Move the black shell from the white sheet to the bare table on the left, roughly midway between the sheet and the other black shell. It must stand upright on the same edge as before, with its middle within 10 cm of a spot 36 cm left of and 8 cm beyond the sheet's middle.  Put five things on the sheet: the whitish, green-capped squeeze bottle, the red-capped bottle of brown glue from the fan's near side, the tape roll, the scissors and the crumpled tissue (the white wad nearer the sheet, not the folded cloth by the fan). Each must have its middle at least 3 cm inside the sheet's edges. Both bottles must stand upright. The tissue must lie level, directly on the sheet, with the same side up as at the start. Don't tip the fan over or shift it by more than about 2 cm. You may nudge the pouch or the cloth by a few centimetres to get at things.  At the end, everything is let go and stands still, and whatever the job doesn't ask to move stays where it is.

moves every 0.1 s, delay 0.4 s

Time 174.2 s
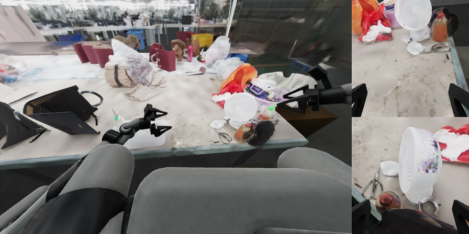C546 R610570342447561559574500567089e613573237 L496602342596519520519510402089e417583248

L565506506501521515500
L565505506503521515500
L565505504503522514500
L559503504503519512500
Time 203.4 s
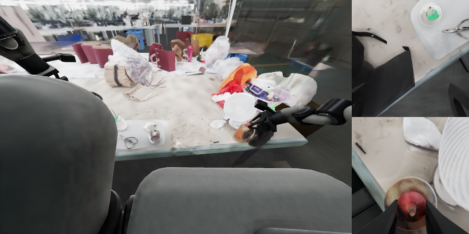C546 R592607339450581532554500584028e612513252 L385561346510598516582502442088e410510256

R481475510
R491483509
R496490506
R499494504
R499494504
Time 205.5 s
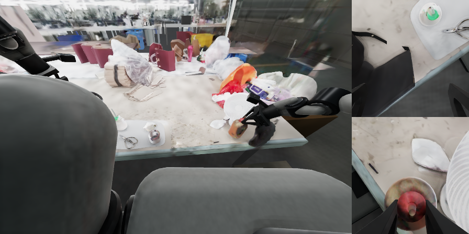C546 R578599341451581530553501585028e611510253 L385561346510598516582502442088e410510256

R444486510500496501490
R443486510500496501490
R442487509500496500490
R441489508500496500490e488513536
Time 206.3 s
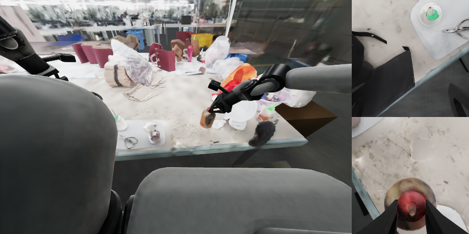C546 R537588350448581527547500588028e605513271 L385561346510598516582502442088e410510256

R441498507
R440502504500497501490
R440504503499497501490e462524533
R441506503e459526530
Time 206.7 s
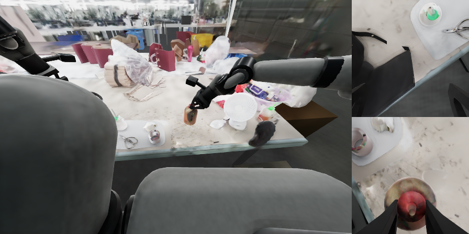C546 R511586354448581525544500590028e595519288 L385561346510598516582502442088e410510256

R440508502
R440511499
R439510500
R439510499
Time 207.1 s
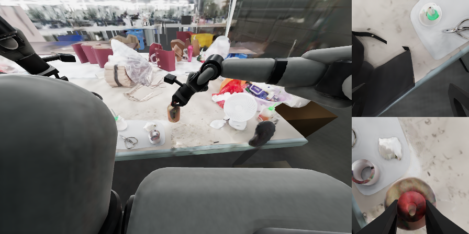C546 R488586357447581525542499591028e580526301 L385561346510598516582502442088e410510256

R439511499500498500490
R440510500
R440510499e442513499
R446510496e448511495
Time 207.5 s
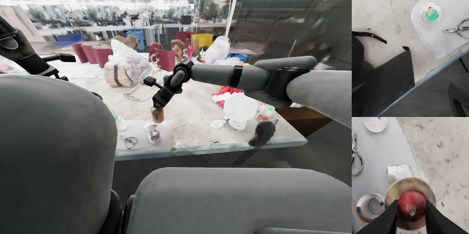C546 R468590359447581524542501591028e563532308 L385561346510598516582502442088e410510256

R453512493499497501490
R467514494
R475513496
R484517496
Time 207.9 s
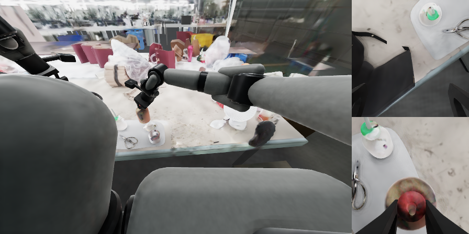C546 R444595361447581525542499591028e540537309 L385561346510598516582502442088e410510256

R489520496
R495521497
R497519497
R497511497
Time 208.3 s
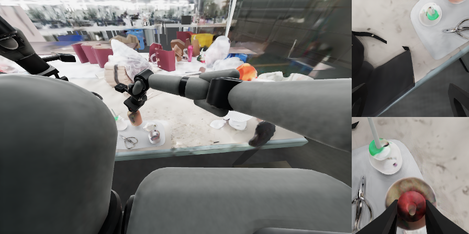C546 R435600361447581525541499591028e528539306 L385561346510598516582502442088e410510256

R496503497
R498502497
R498502498
R499503498
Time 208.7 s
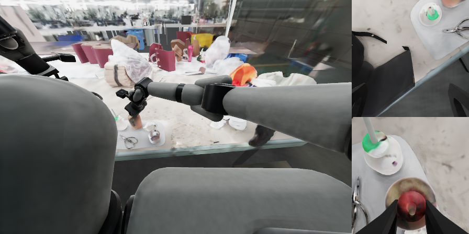C546 R434607361447581525541499591028e525541305 L385561346510598516582502442088e410510256

R498501498
hold
hold
R500500499499500500533
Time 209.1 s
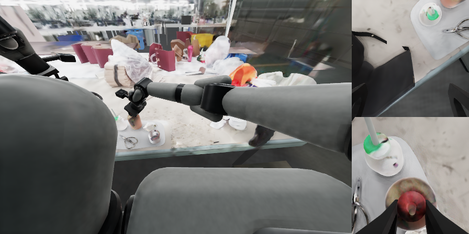C546 R433607361447581524541499591028e525541305 L385561346510598516582502442088e410510256

R500500499499500500533
R500500499499500500528
R502500501500501500508
hold
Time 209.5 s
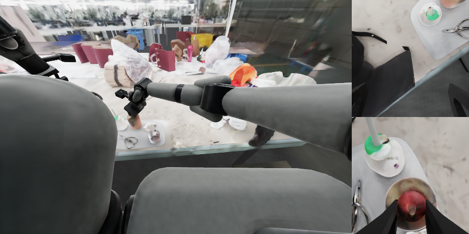C546 R433607361447581524540499592032e525541305 L385561346510598516582502442088e410510256

R501499502
R500498501
R507488498
R514478496
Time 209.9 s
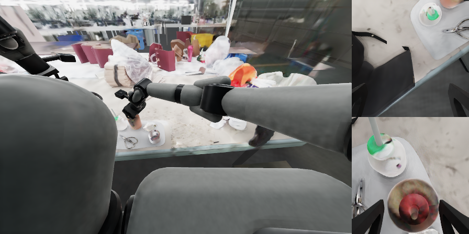C546 R433607360446581523540500592059e526541306 L385561346510598516582502442088e410510256

R520469496
R524464498
R519460499500500499500
R514460499499499499500
R511469500
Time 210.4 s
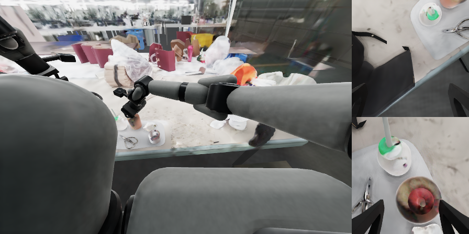C546 R436600357445581523539501592059e531540307 L385561346510598516582502442088e410510256

R508477500500499498500
R506490500
R503496499e502501501
R501499498e502504501
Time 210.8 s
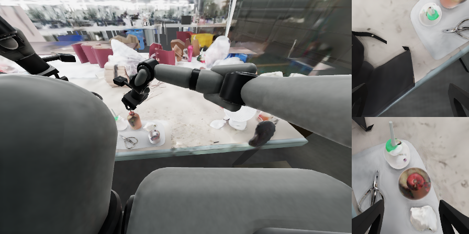C546 R441585356445581522539502592059e538535309 L385561346510598516582502442088e410510256

hold
hold
hold
hold
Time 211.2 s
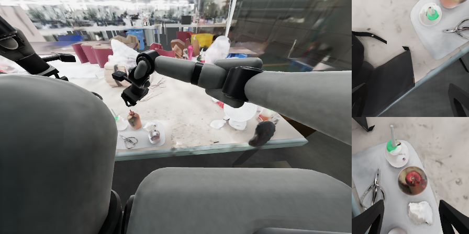C546 R442582356446581522539501592059e539533309 L385561346510598516582502442088e410510256

hold
hold
hold
hold
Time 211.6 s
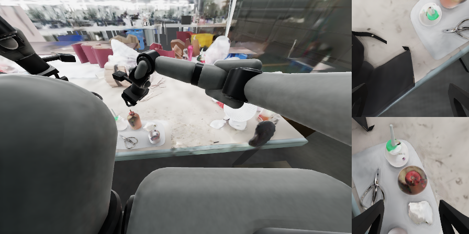C546 R442582356447582522539501592059e539533309 L385561346510598516582502442088e410510256

hold
hold
hold
hold
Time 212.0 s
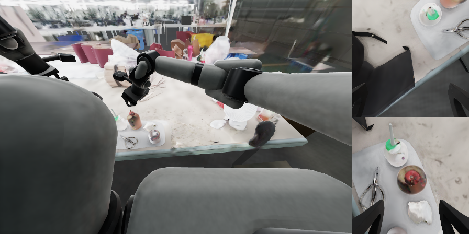C546 R443583356447582522539500592059e539534309 L385561346510598516582502442088e410510256

hold
hold
hold
hold
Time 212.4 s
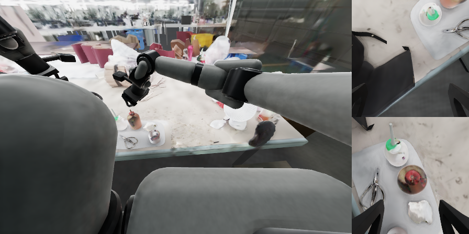C546 R443583356447582522539501592059e539534309 L385561346510598516582502442088e410510256

hold
hold
hold
hold
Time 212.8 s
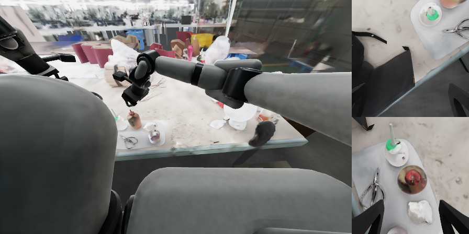C546 R443583356447582522539501592059e539534309 L385561346510598516582502442088e410510256

done
